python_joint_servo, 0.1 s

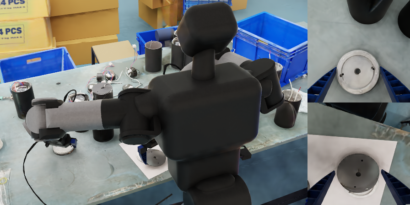R joints -88 -15 92 -95 105 -69 -6, 225 75 27, -5 1 -100, -33 94 3, 102. L joints -42 82 -70 -75 -61 -28 -43, 425 426 18, 41 -24 -88, -51 -86 0, 94. Camera -860 464 1163, 76 -27 -60, -33 -94 0
right.servo_j([-1.543, -0.253, 1.612, -1.665, 1.826, -1.204, -0.097])
right.gripper.move(0.102)
left.servo_j([-0.729, 1.428, -1.228, -1.316, -1.056, -0.484, -0.743])
left.gripper.move(0.094)

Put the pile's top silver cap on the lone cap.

right.servo_j([-1.538, -0.251, 1.616, -1.659, 1.828, -1.199, -0.098])
right.gripper.move(0.100)
left.servo_j([-0.725, 1.424, -1.227, -1.310, -1.054, -0.486, -0.736])
left.gripper.move(0.085)
